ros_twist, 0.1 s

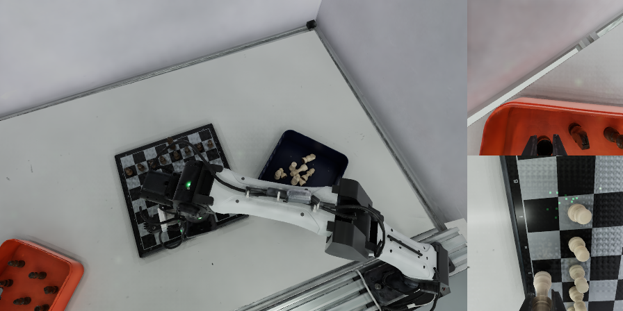R 281 22 66, -1 12 -99, 100 -8 -2, 15. L 279 507 63, 32 41 -85, 81 -59 2, 12. Camera 127 -12 771, 36 -14 -92, -36 -93 0

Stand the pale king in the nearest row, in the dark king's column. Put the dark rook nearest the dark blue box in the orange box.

right_twist: {linear: {x: 0.000, y: 0.000, z: -0.012}, angular: {x: 0.00, y: 0.00, z: 0.00}}
right_gripper: {position: 0.000}
left_twist: {linear: {x: 0.001, y: 0.000, z: -0.026}, angular: {x: 0.00, y: 0.00, z: 0.00}}
left_gripper: {position: 0.000}
